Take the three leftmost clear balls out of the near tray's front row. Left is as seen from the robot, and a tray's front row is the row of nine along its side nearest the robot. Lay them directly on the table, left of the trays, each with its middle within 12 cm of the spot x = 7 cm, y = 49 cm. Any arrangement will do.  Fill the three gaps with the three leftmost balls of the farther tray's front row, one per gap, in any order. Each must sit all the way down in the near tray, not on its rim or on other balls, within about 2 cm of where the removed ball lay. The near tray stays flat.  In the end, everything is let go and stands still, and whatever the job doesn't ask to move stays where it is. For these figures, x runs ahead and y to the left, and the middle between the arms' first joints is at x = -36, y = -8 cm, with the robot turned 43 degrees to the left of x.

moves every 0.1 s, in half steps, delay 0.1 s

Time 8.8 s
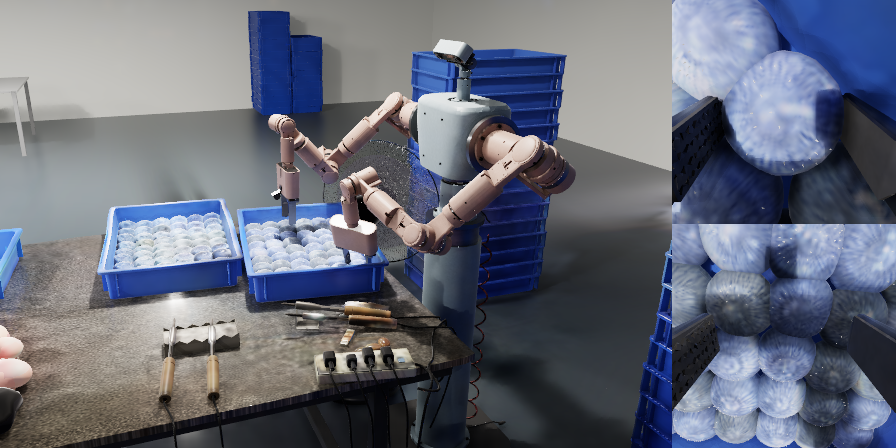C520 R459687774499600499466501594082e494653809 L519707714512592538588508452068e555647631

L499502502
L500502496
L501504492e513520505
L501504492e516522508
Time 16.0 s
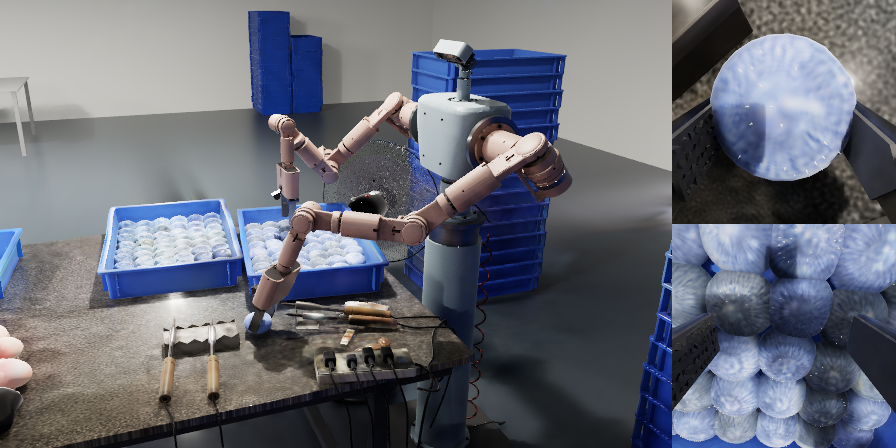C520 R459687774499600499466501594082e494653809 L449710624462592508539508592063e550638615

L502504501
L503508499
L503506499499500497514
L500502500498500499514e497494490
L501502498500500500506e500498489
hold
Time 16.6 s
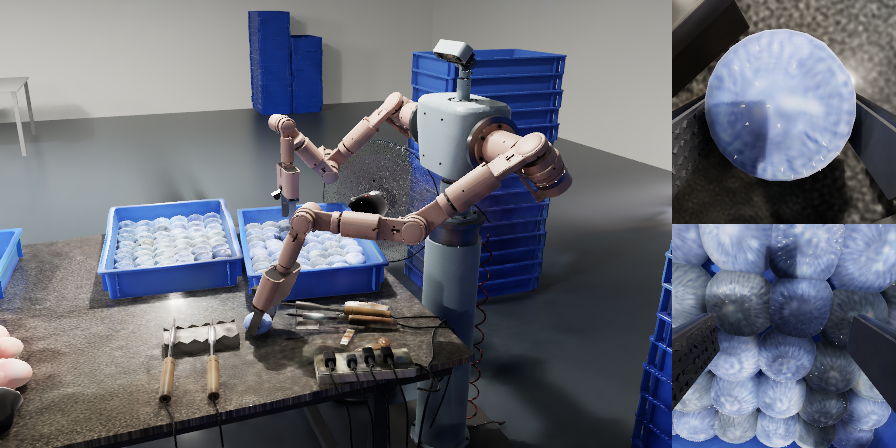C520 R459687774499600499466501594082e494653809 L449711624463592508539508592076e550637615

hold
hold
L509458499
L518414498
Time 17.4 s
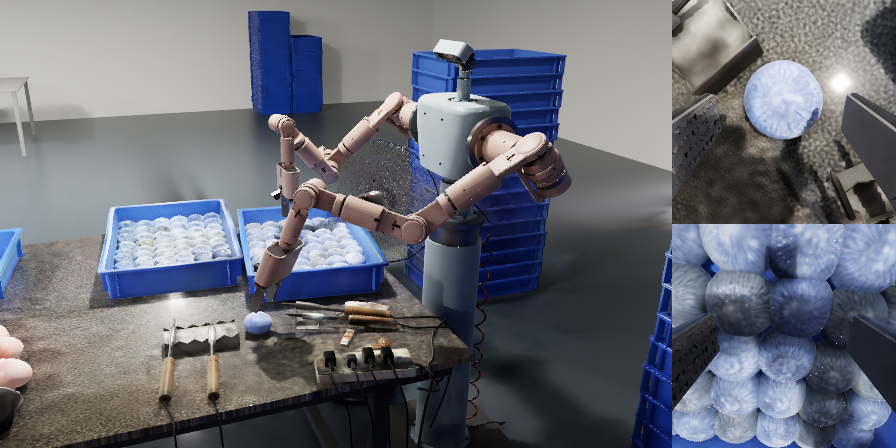C520 R459687774499600499466501594082e494653809 L451692625463592508539507592075e549635611

L529446530500502500494
L531448533
L518468520e499494485
L505490508e501494481
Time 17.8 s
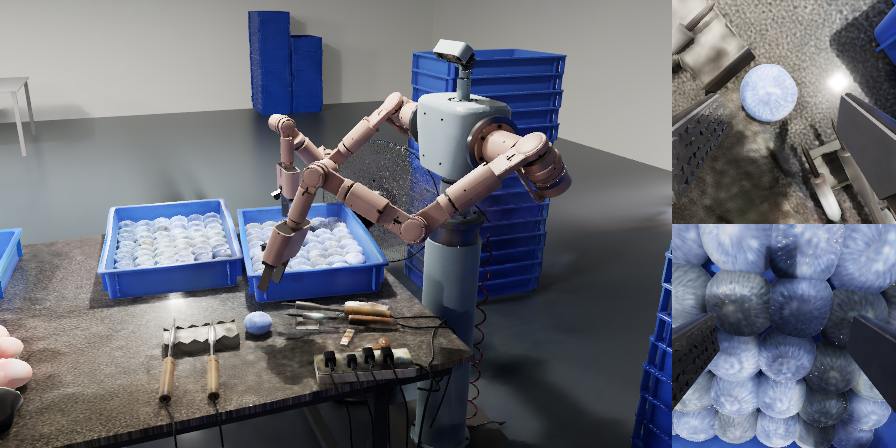C520 R459687774499600499466501594082e494653809 L456681630463592508539508592069e549635609

L501502496
hold
hold
hold
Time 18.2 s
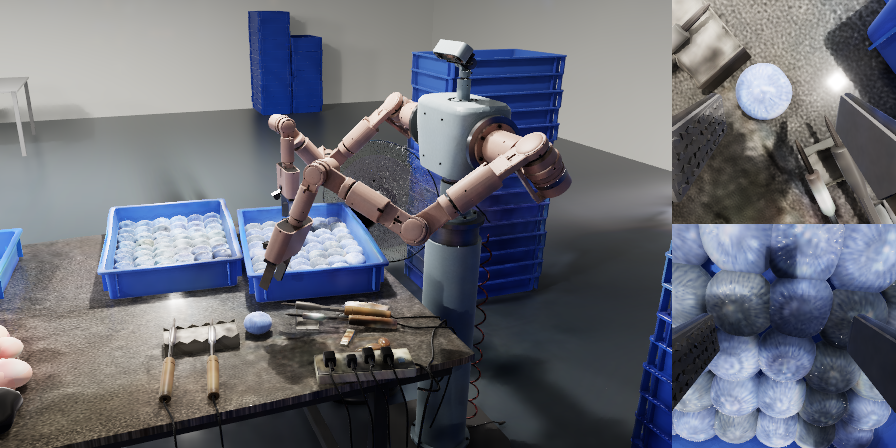C520 R459687774499600499466501594082e494653809 L457681630463592508540508591068e549634608

L503500510498506499500e499500502
L511502538499520497500e496494505
L525504577498538495500e491490512
L543504610497554490500e489482519
L560504631496566488500e485476524
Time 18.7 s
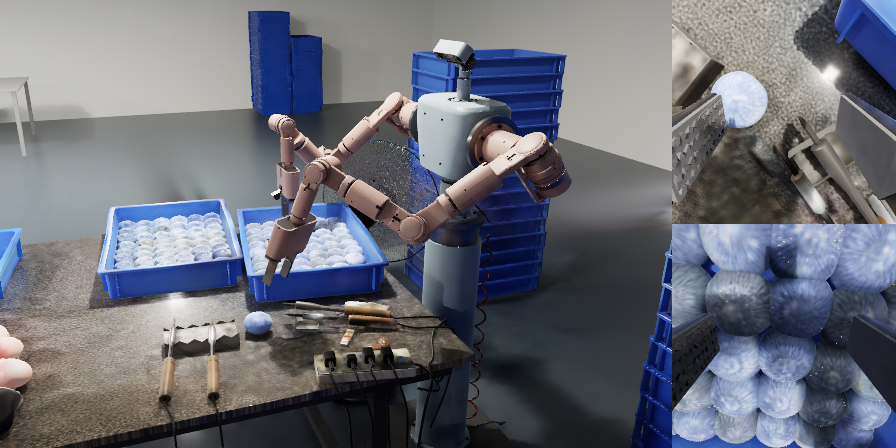C520 R459687774499600499466501594082e494653809 L460682641467593514557508582068e548633609

L580506642496576488500e483474528
L599506643498584489500e484474531
L614506636499588487500e484472532
L623506622499588485500e485468535
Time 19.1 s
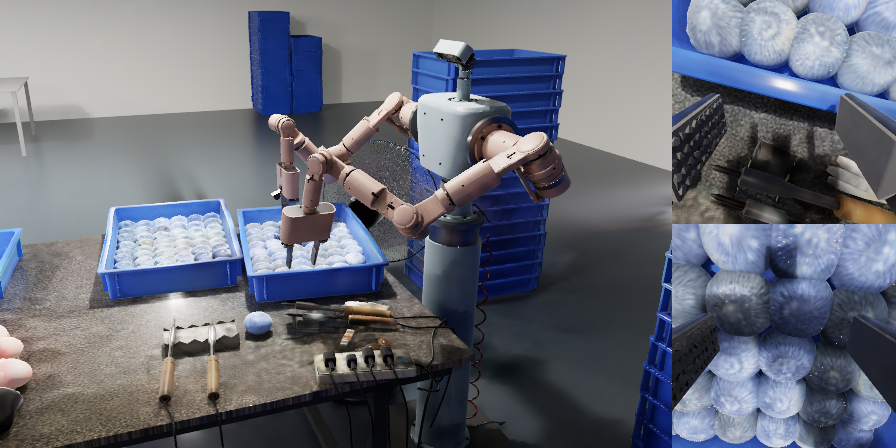C520 R459687774499600499466501594082e494653809 L478683669487596525593503536068e545628615

L624504603499582485500e485468535
L623502584501576485500e488470532
L613502563503566486500e491476529
L597500544503554486500e494480523
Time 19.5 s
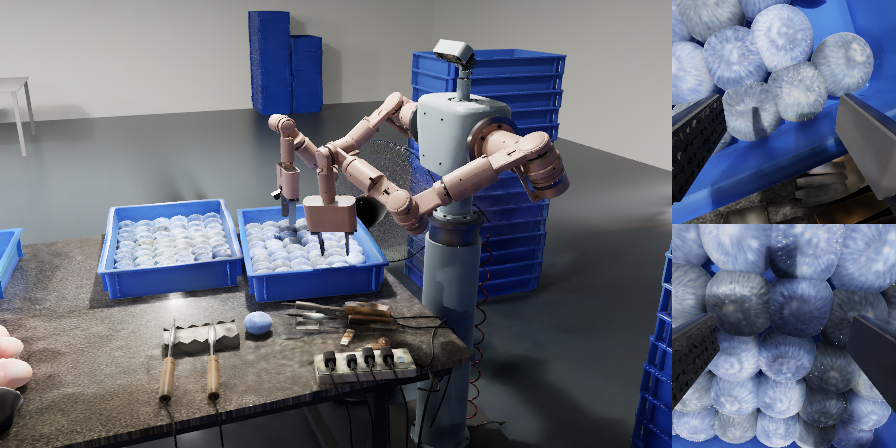C520 R459687774499600499466501594082e494653809 L503684690512596526597494478068e542622621

L572500529502540490500e495484519
L543500516500524494500e498490512
L516500504501508498500e499496504
hold
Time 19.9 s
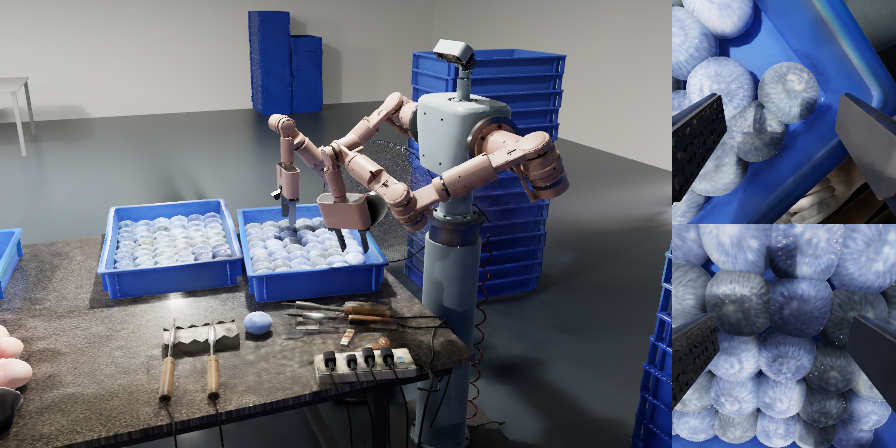C520 R459687774499600499466501594082e494653809 L516684695524594523588488454068e541619625

hold
hold
hold
L504512501
L506522500
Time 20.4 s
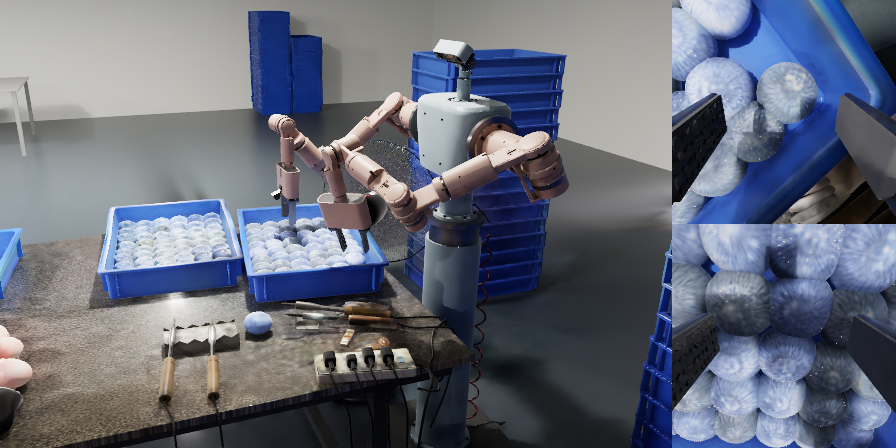C520 R459687774499600499466501594082e494653809 L516684695524594523588489454068e542619625

L506524500
L506522500e514544520
L506520500498500499500e516548525
L507512505
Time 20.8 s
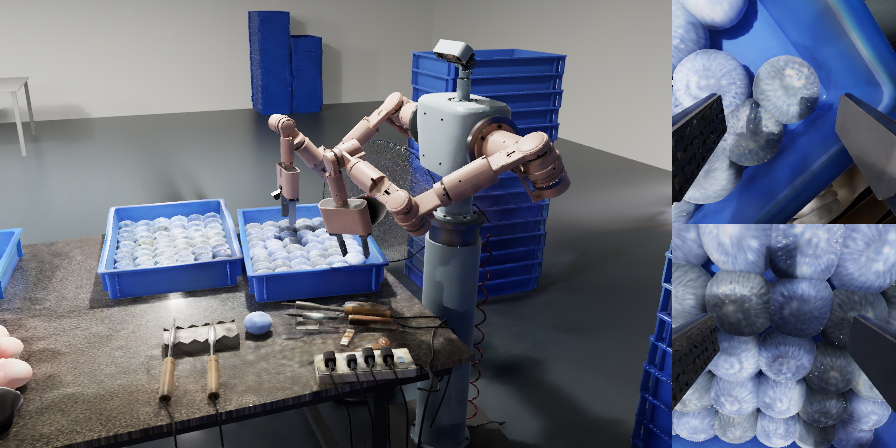C520 R459687774499600499466501594082e494653809 L517688694524595522588488455068e543624625

L506510502
L504514500
L504514501
L503514499
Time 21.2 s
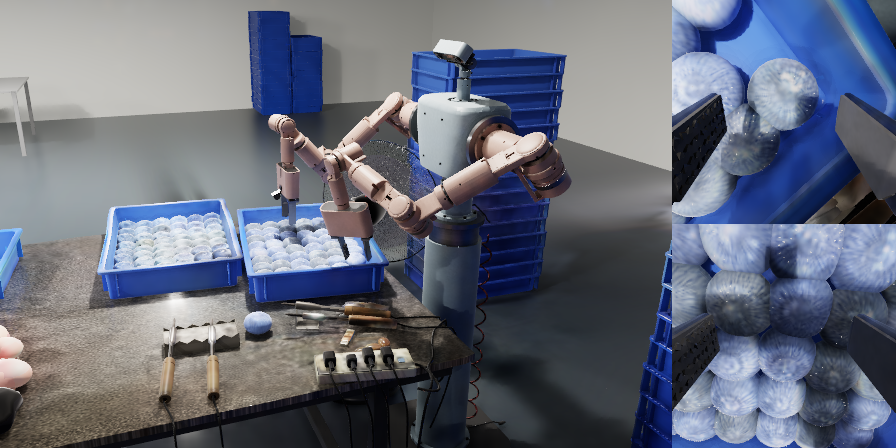C520 R459687774499600499466501594082e494653809 L518691695524594522588488455068e544628627

L503512499
L503512499
L502510501e505514508
L502508501e505514510
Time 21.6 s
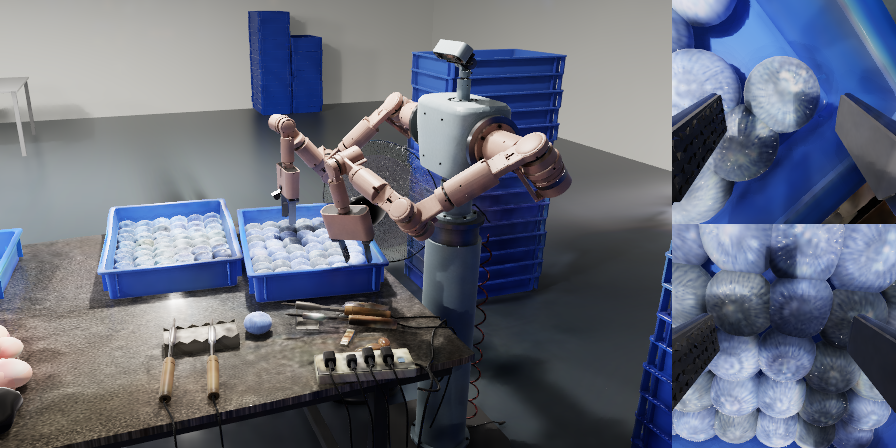C520 R459687774499600499466501594082e494653809 L519693694524595522588488455068e545629627

L504508501
L504508501
L502506501
L500504500
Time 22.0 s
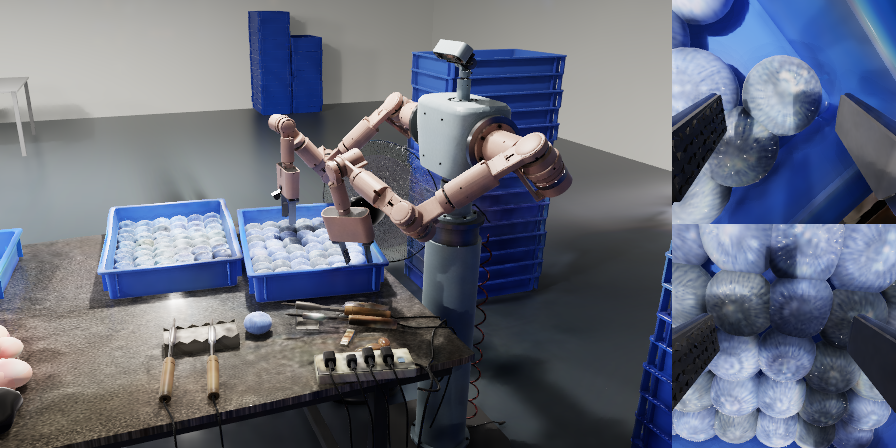C520 R459687774499600499466501594082e494653809 L519695695524594522588488455068e546631627

L501504498
L502504501
L502506501
L500506500
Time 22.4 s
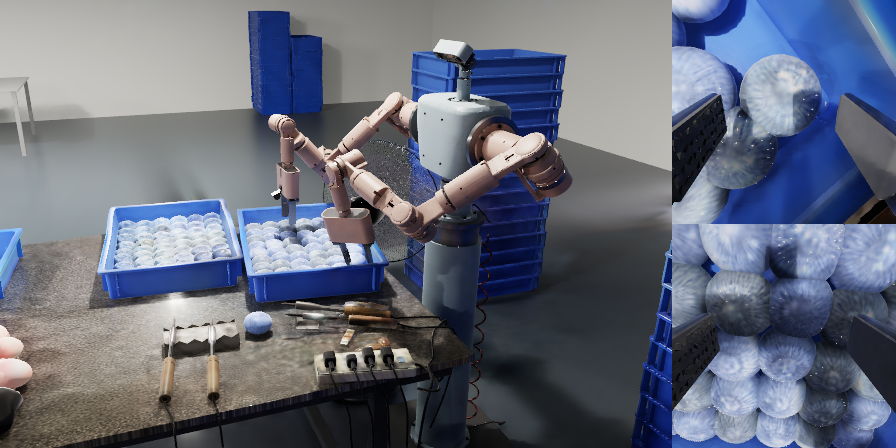C520 R459687774499600499466501594082e494653809 L520695695525594522588488454068e546632627

L500506500
L502504501
L502504501
L500506500
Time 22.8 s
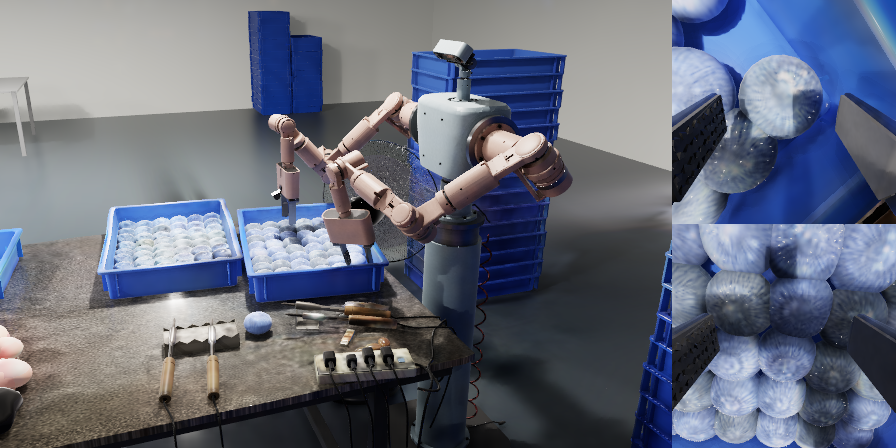C520 R459687774499600499466501594082e494653809 L520696695524594522588488454068e546633627

L500506500
L502504501
L502504501
hold
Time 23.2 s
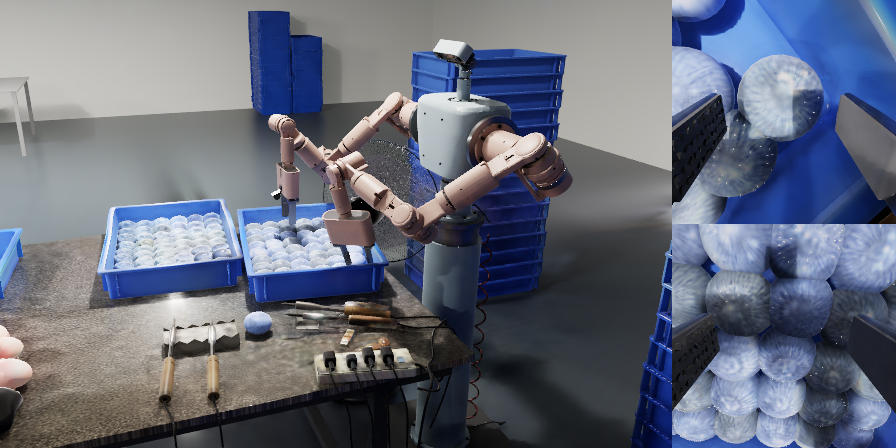C520 R459687774499600499466501594082e494653809 L520697695524594522588488454068e547633627

hold
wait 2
L501510503
L502518507498502499500
L504520506
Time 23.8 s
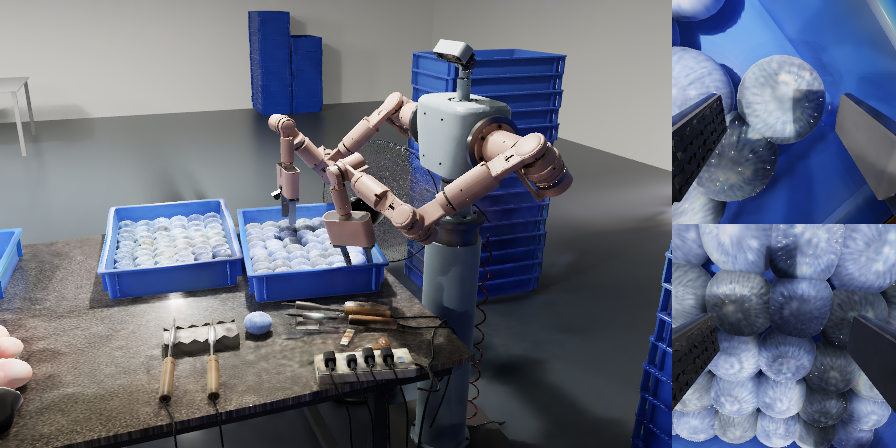C520 R459687774499600499466501594082e494653809 L520699695524595522588488454068e547634627

L504518506
L503514503
L504512501
L504514501
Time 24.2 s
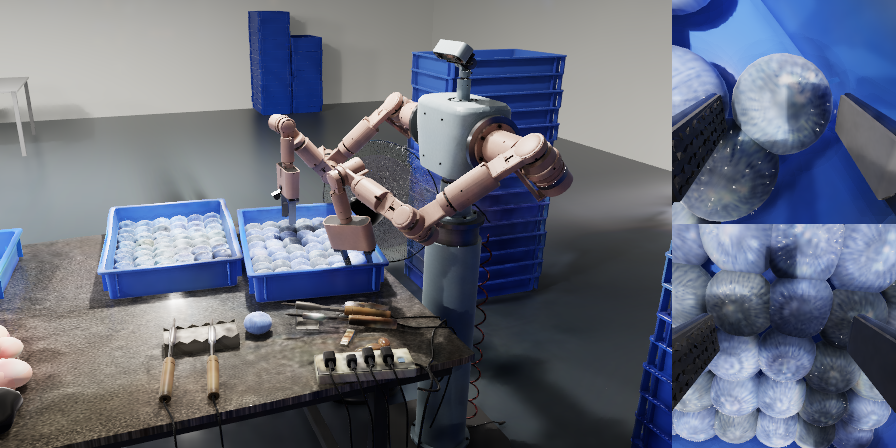C520 R459687774499600499466501594082e494653809 L521702696525595521588487454068e547634628

L503514503
L501508503e507514505
L502508501e507514505
L504510501
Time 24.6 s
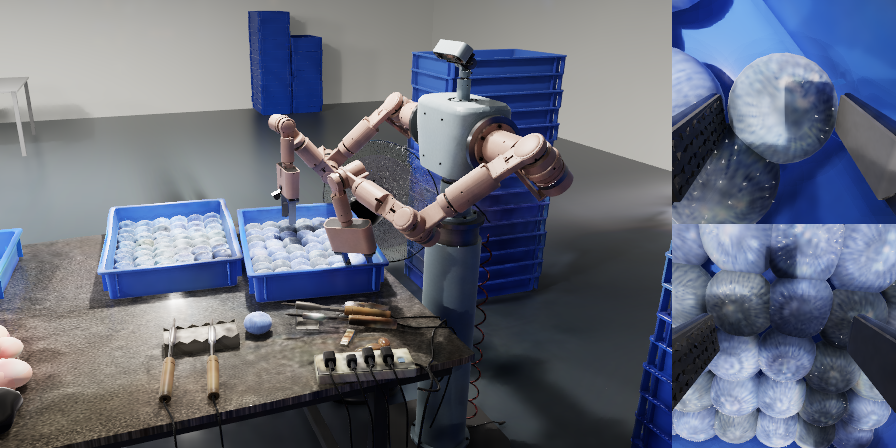C520 R459687774499600499466501594082e494653809 L521704696525595521588487453068e548636629

L504510501
L502508501
L502508501
L501508503
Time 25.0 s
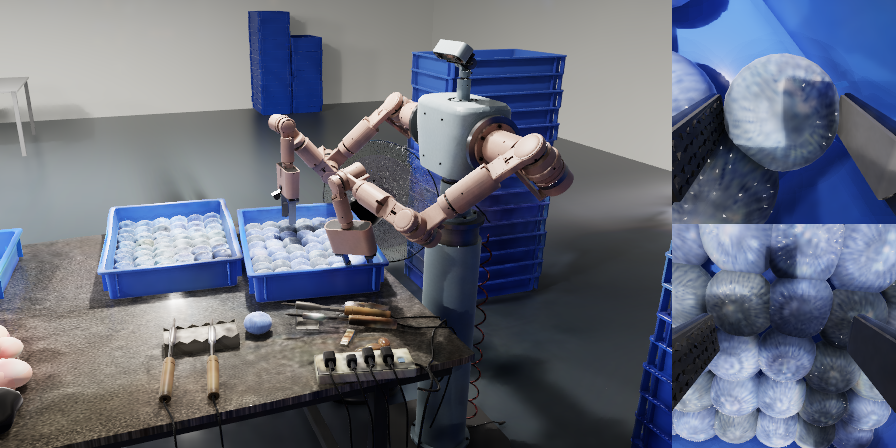C520 R459687774499600499466501594082e494653809 L522706697525595521588487454068e549637629

L501506503
L502506501
L502506501
L502506501
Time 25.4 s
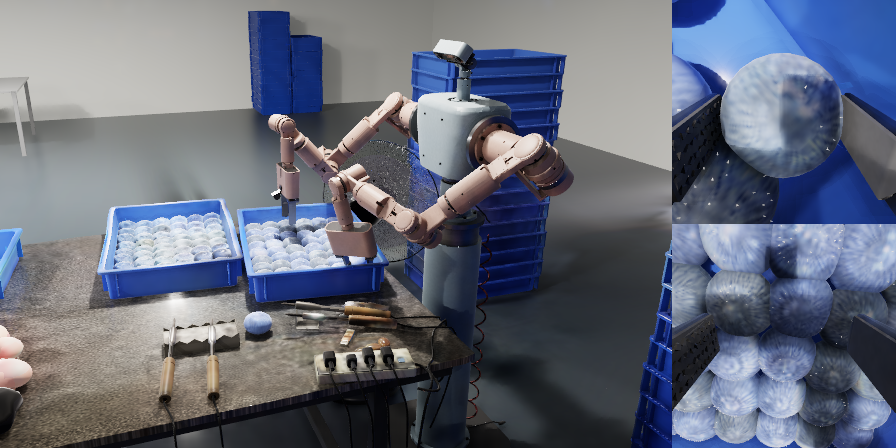C520 R459687774499600499466501594082e494653809 L522707697525595521588487453068e549638629

L502506501
L500504500
L502504501
L501504503
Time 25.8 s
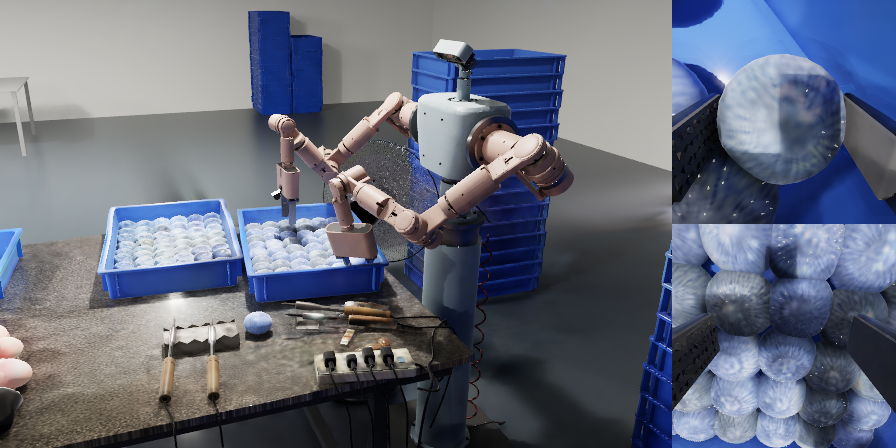C520 R459687774499600499466501594082e494653809 L522708697525595521588487454068e549638629

L501504503
L500506500
L500506500
L502506501
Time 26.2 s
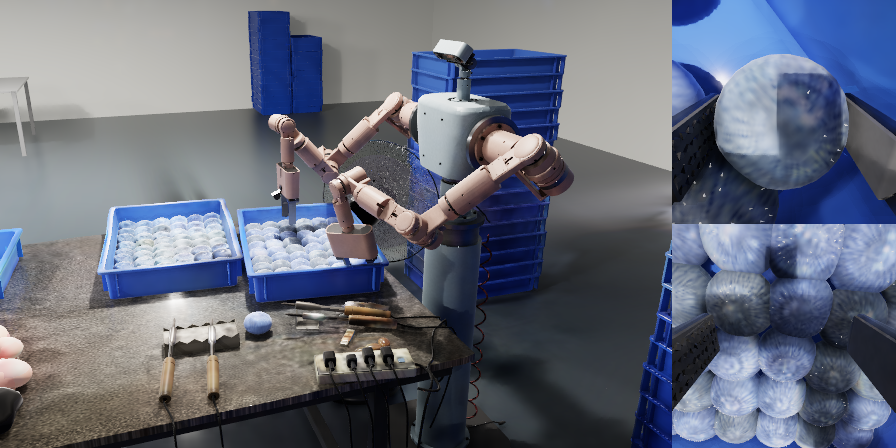C520 R459687774499600499466501594082e494653809 L522709697525595521588487454068e550639630

L502504501
hold
L500502500500500500495
L500500500500500500495
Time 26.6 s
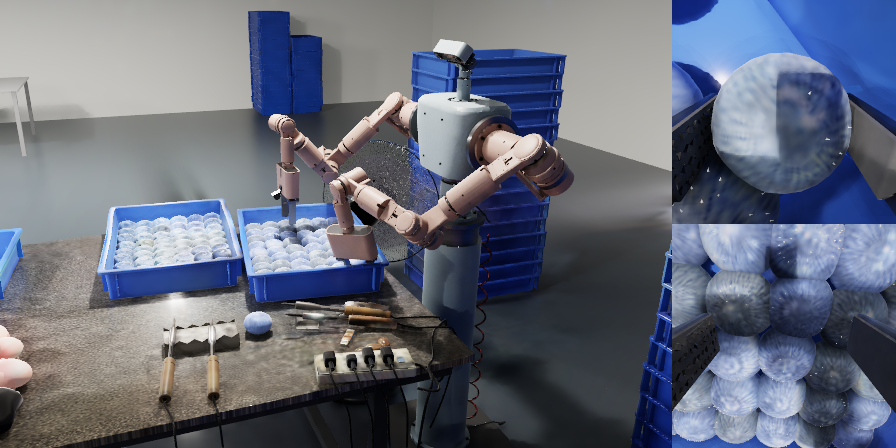C520 R459687774499600499466501594082e494653809 L522710697525595521588488453067e550639630

L500500500500500500492
L500500500500500500492
L500500500500500500492
L500500500500500500495
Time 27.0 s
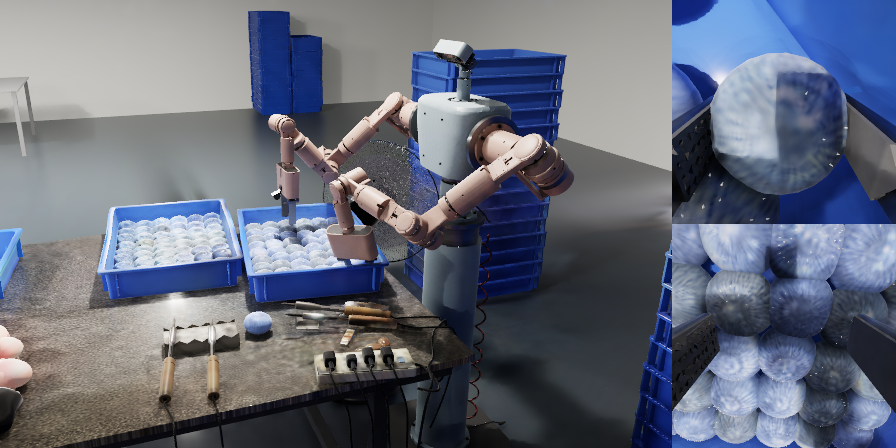C520 R459687774499600499466501594082e494653809 L523710697525595521588487453063e550639630

L499500502500500500495
L500500500500500500506
hold
hold
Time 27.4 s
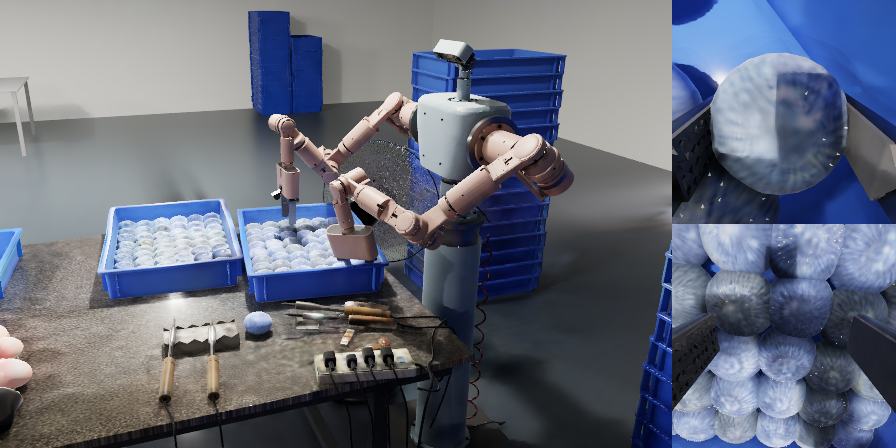C520 R459687774499600499466501594082e494653809 L523710697525595521588487453063e549639630

hold
L499466504
L498430506
L495424502
L496434500
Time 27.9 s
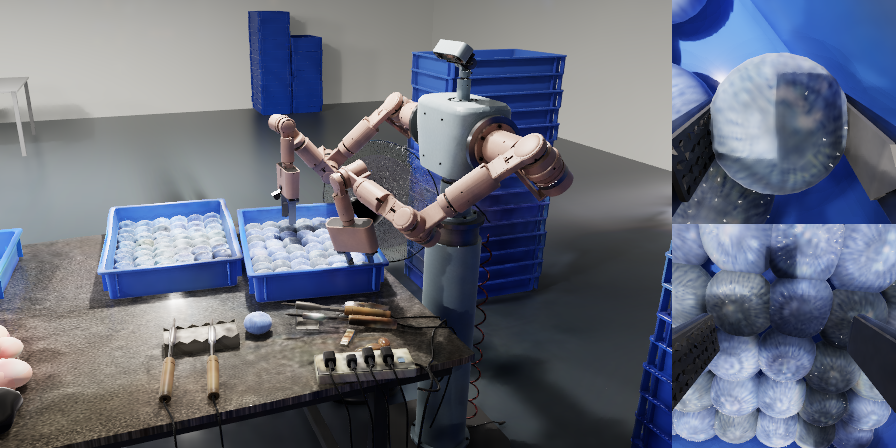C520 R459687774499600499466501594082e494653809 L523702698525594521588487454063e548635629

L497440501
L497440501
L482434480
L468426458
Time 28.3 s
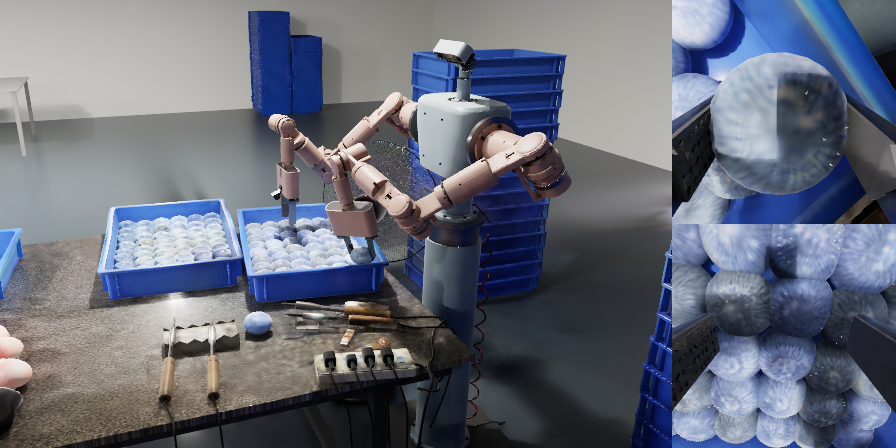C520 R459687774499600499466501594082e494653809 L522690698525594521588487454063e544626627

L463422450e490466486
L463422450e491466490
L478454473
L492484493
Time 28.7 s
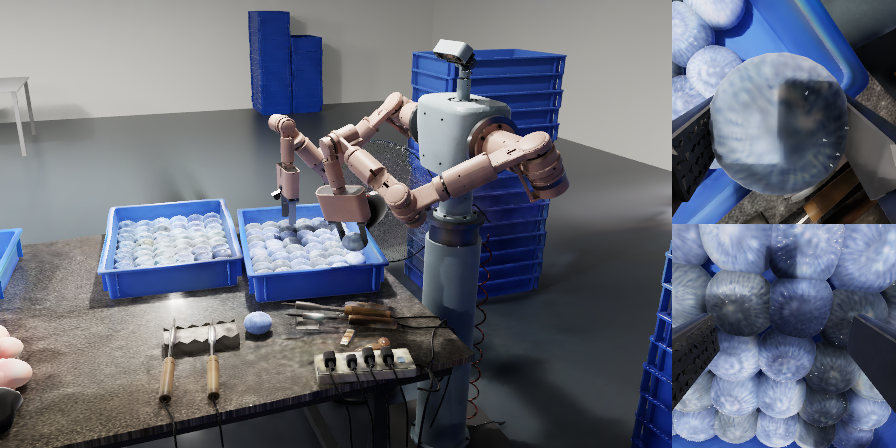C520 R459687774499600499466501594082e494653809 L515675689525595521588487454063e542619625

hold
hold
L477504492501488503500e502504490
L416514462504456506500e504512467
L342528409507418511500e508518439
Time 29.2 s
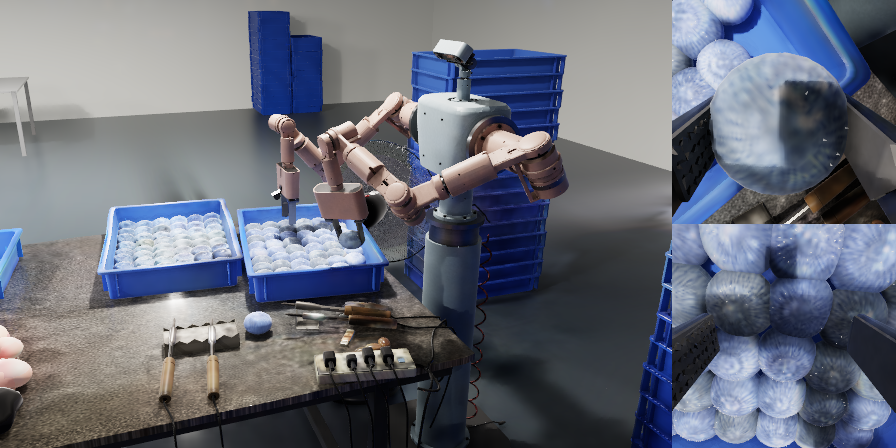C520 R459687774499600499466501594082e494653809 L510674687522595523591489461063e542618622

L293542340508390514500e514524416
L282552266507378515500e522526406
L376534339503426510500e515516442
L403536317502430507500e519514443
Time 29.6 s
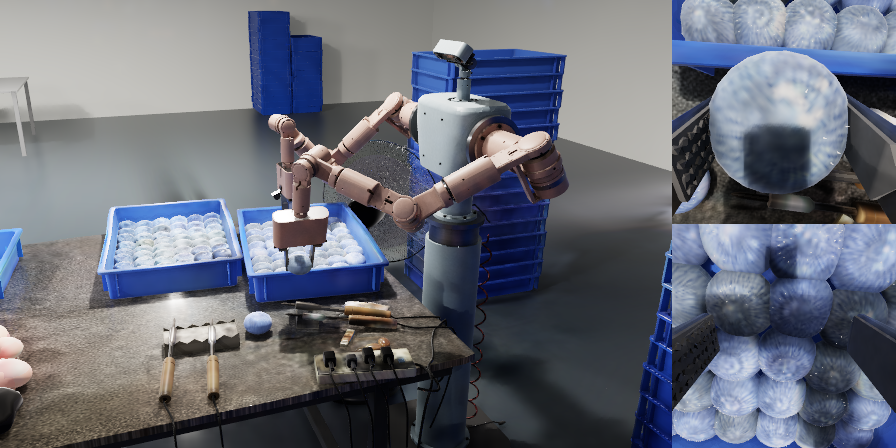C520 R459687774499600499466501594082e494653809 L472682655491594533595498531063e544622608

L393544260501410509500e522514434
L418548237497412508500e525514432
L462530330498448506500e519510456
L488512429499480504500e509506482
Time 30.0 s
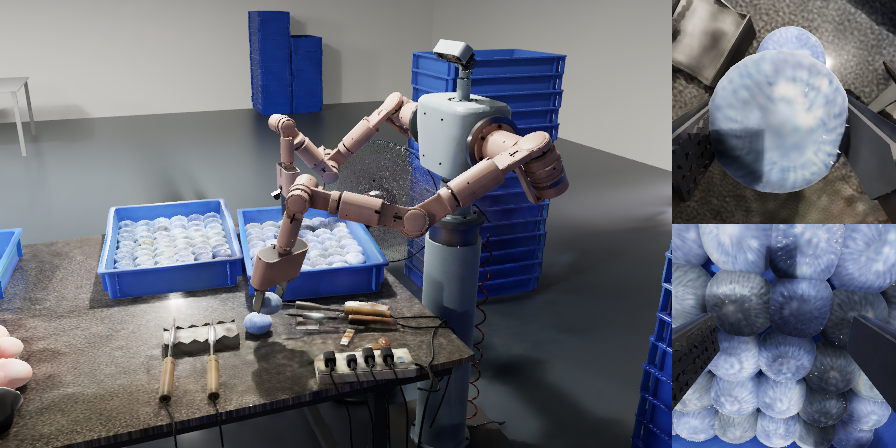C520 R459687774499600499466501594082e494653809 L455691612471593522565502576063e548625597

L497502484
hold
hold
hold
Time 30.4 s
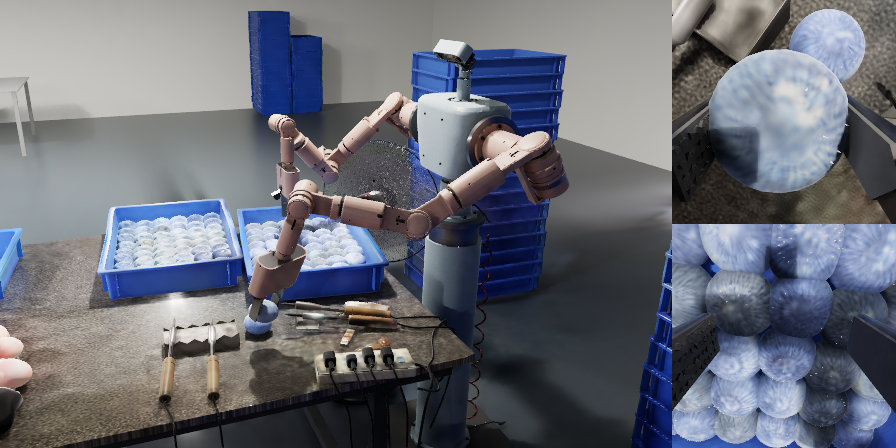C520 R459687774499600499466501594082e494653809 L454692606468593520561503579063e549626595

L497536501e500506506
L497606501e503522516
L506626500e504528518
L510572502e502514511
L504520501
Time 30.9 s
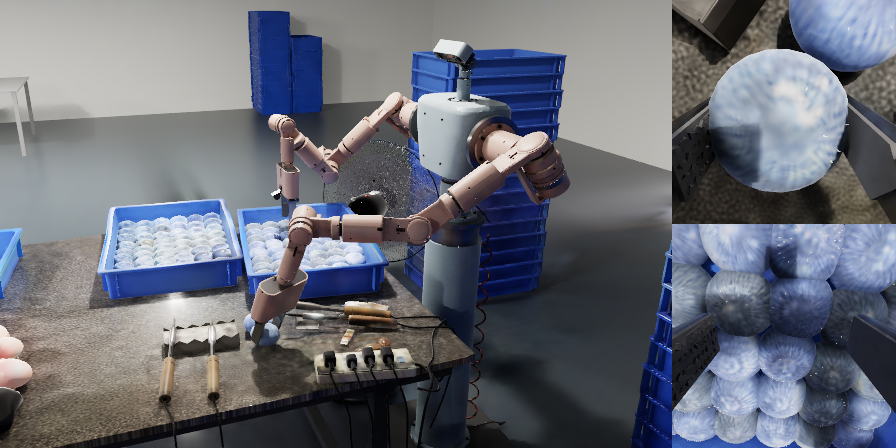C520 R459687774499600499466501594082e494653809 L454709606469593520560503580063e550630597

hold
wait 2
L500504500
L500508500
L500506500501502498514
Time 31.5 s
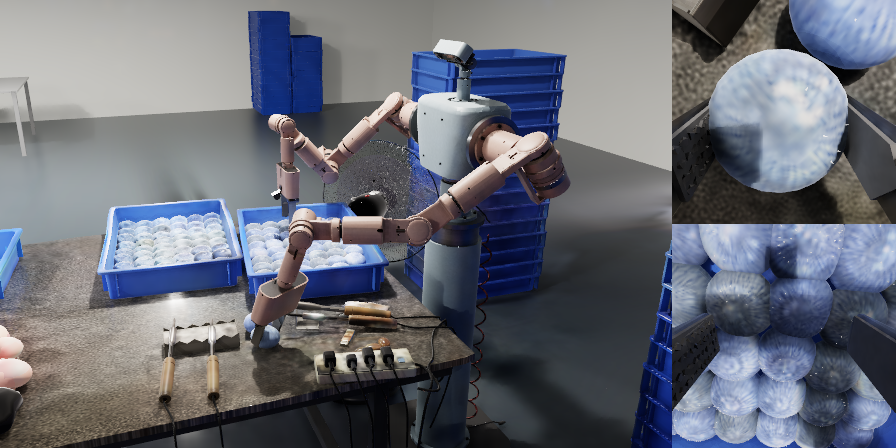C520 R459687774499600499466501594082e494653809 L454710607468593520560503580063e550630597

L500502500501502498514e495488502
L500500500500500500506
hold
hold
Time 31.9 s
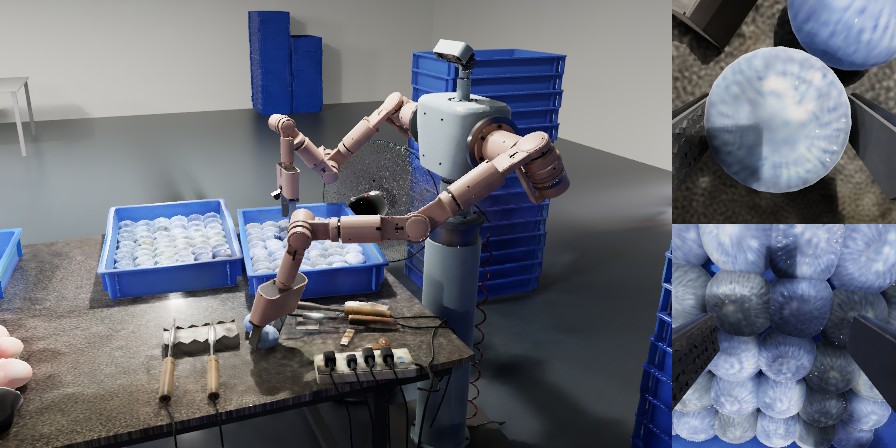C520 R459687774499600499466501594082e494653809 L454710607468593521561503579076e550629598

hold
L506456496
L514414492
L508408490
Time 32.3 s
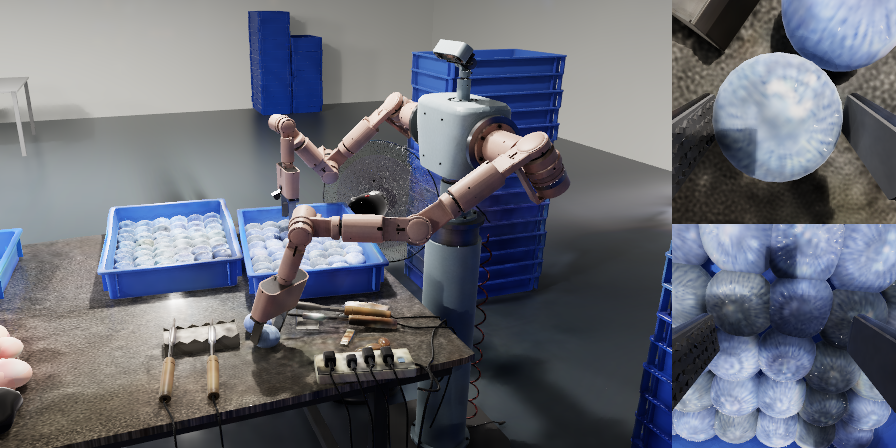C520 R459687774499600499466501594082e494653809 L455705607469593521561502579076e550630597

L503420492
L508432514500500500495
L514438531500500500495
L518444539499500502492
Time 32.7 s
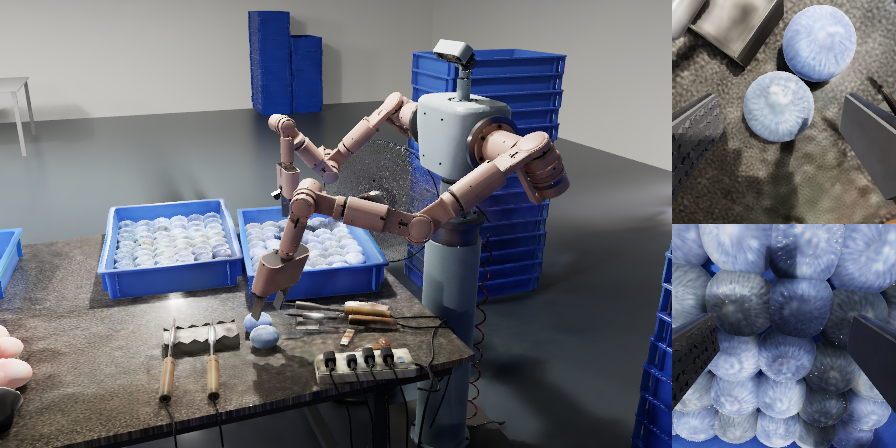C520 R459687774499600499466501594082e494653809 L456689608469593521561503579073e551628594

L520448539499500502492
L513472524500502500495e500498494
L504492508e501494492
hold
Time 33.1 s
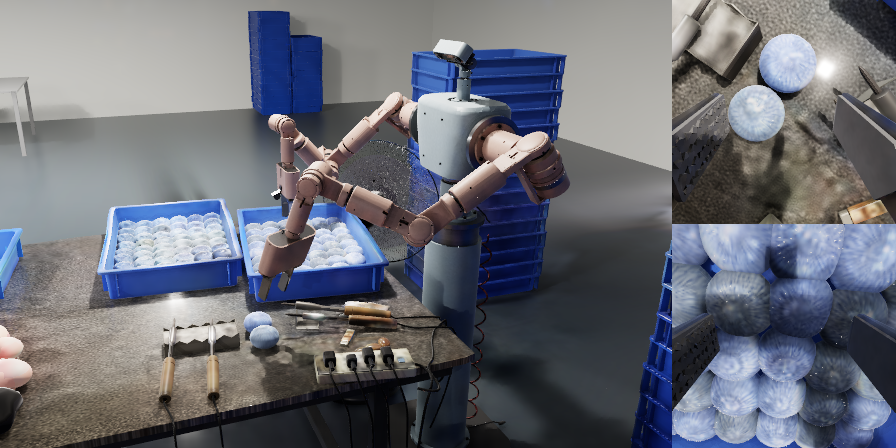C520 R459687774499600499466501594082e494653809 L460681614469593521561502579065e551629594

hold
hold
L503502514e500506504
L515508552503500497500e503520516
L535516602507502494500e503536533
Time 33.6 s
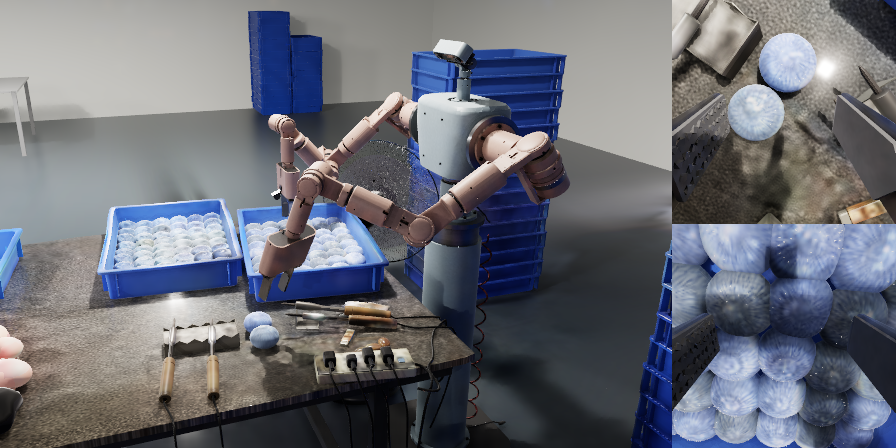C520 R459687774499600499466501594082e494653809 L460681616469593521561502580065e551630595

L556522655511506493500e507552550
L579522689514508492500e513564562
L604514709517508489500e518566573
L625502717521510489500e523568581
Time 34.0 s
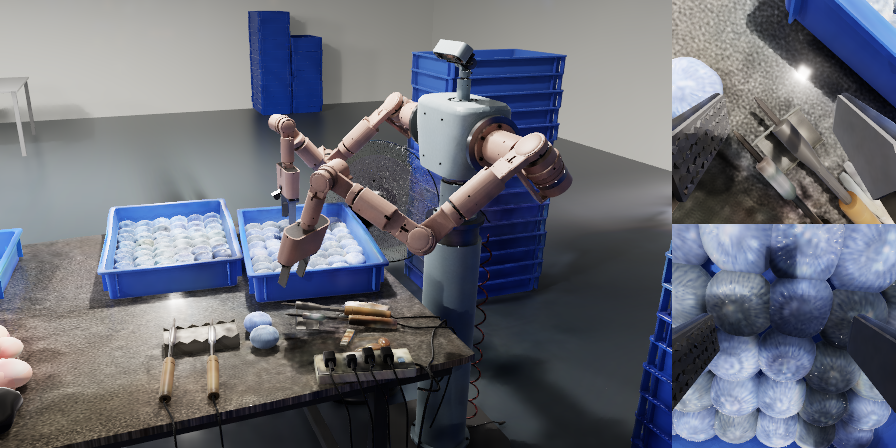C520 R459687774499600499466501594082e494653809 L473684648474592529562492578065e553640604

L638486709523510489500e529564583
L643472689525508490500e532558582
L637462661525506490500e532548576
L621458628522504491500e530538564
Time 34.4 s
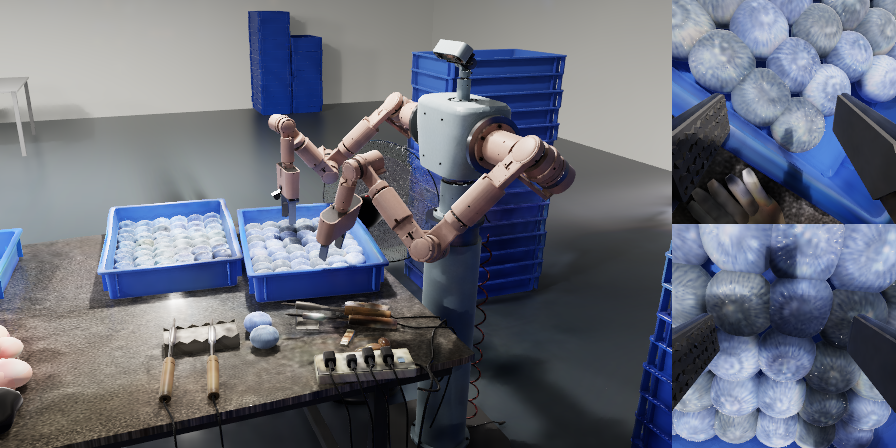C520 R459687774499600499466501594082e494653809 L500680688483588545563474573065e558651620

L595462590517504494500e524526551
L558476551510504497500e516516532
L524490522e506506513
L505498504
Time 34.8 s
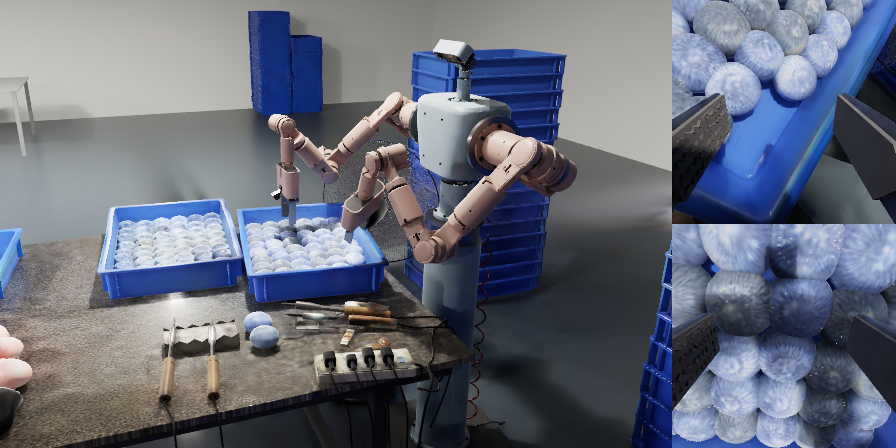C520 R459687774499600499466501594082e494653809 L516674704488583554564465569065e562656629

hold
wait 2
L502508507
L503518516
L504524518e498500471
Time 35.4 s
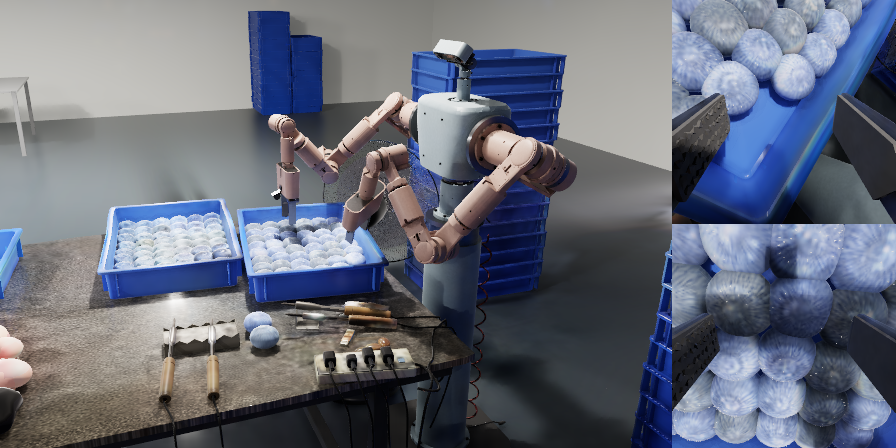C520 R459687774499600499466501594082e494653809 L517675704488583554564465569065e563657629

L503524516e494498464
L501526509500500500500
L503524514
L505524517
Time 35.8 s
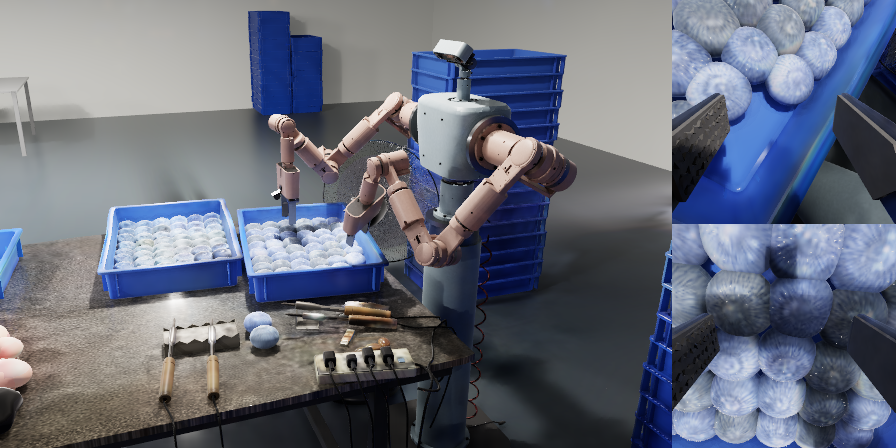C520 R459687774499600499466501594082e494653809 L517679708488583555563464569065e563657625

L503524516e502502488
L503522516e500500487
L502522511
L503520514
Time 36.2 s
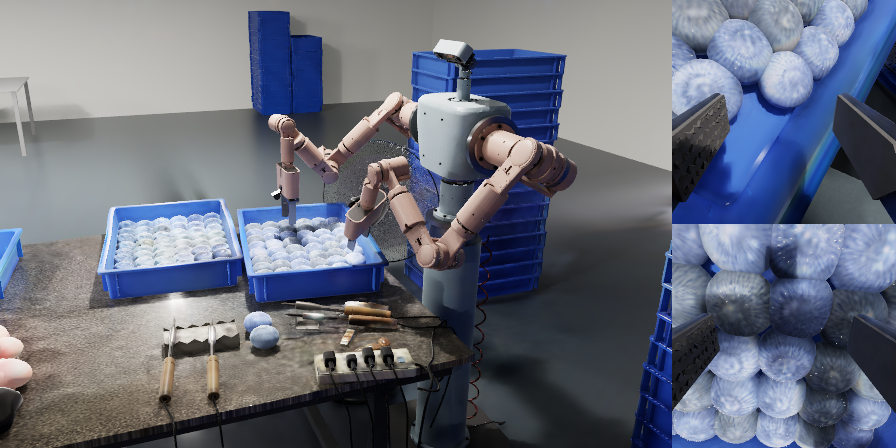C520 R459687774499600499466501594082e494653809 L518684712488583555563464568065e564658625

L502520511
L502516511
L502510507
L502508507500498500500
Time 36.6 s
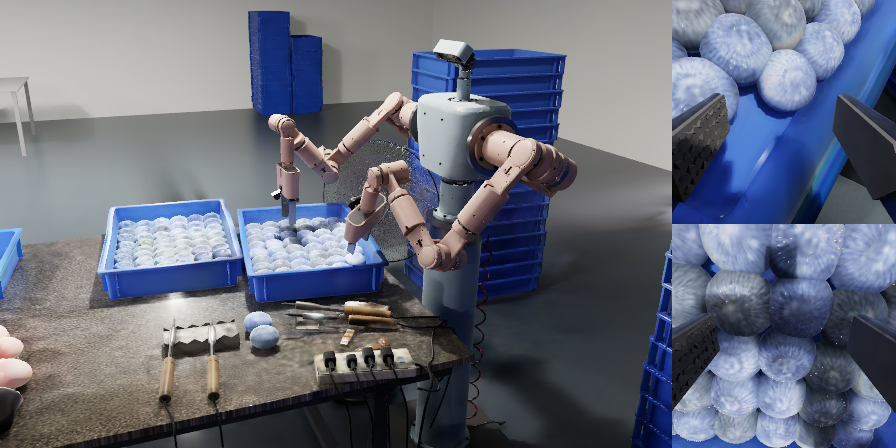C520 R459687774499600499466501594082e494653809 L518687714488583554563464569065e565660626

L502510507
L503512510
L502512507
L502510507
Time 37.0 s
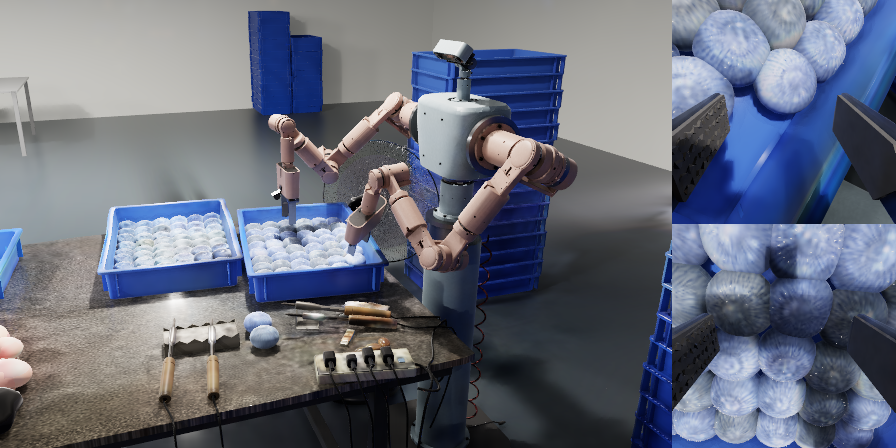C520 R459687774499600499466501594082e494653809 L518689715487583554563464569065e566661626

L502508507
L500508504
L500506504
L500506504
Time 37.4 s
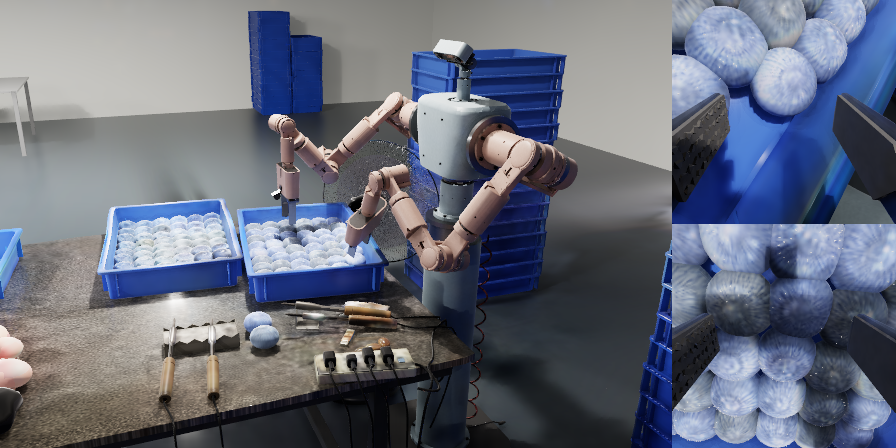C520 R459687774499600499466501594082e494653809 L518691716487583554562464569065e567661627

L500506504
L500506504
L501504503
L501504503
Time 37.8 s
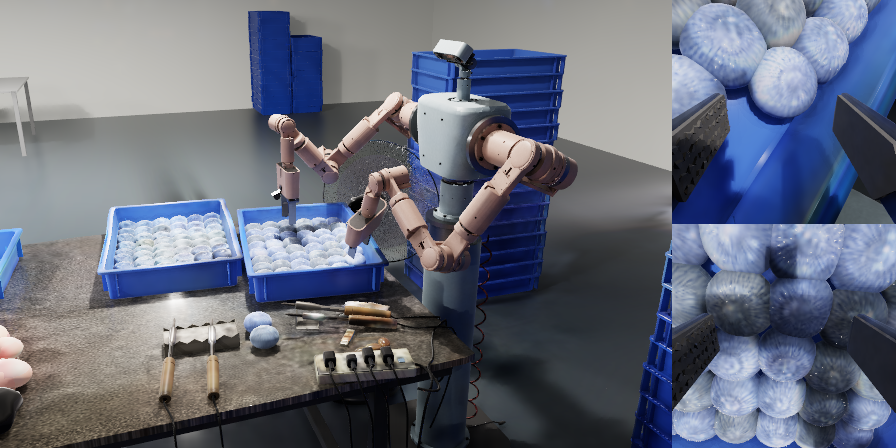C520 R459687774499600499466501594082e494653809 L519692717487583554562464569065e567662628

L499504502e509508510
L499504502e509508510
L499504504
L499504504
